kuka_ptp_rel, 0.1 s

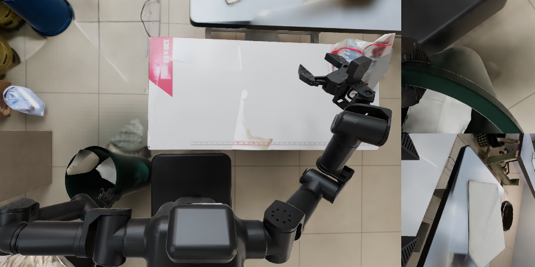R joints -25 -49 -15 -106 -17 72 51, 584 -442 1001, 73 32 -60, 40 -92 0, 108. L joints 14 92 -76 -119 -117 -12 -28, -46 432 570, 0 -2 -100, 52 85 -1, 23. Camera 296 21 1754, 0 -6 -100, 1 -100 6

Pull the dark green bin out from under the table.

L: PTP_REL {A1 0.50, A2 -2.08, A3 -0.40, A4 1.33, A5 -0.62, A6 0.23, A7 -1.26}
L: GRIP(0.0)
